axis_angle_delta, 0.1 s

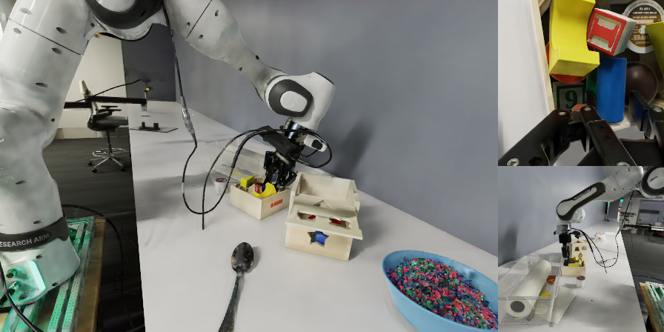R 593 -11 58, -24 24 -94, -18 94 29, 38. Camera 211 -623 360, 42 85 -32, 90 -42 5

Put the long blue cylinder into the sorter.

position: 0.2 0.0 -0.2; rotation: 0.93 -0.08 0.36 0.6; gripper: 3.8
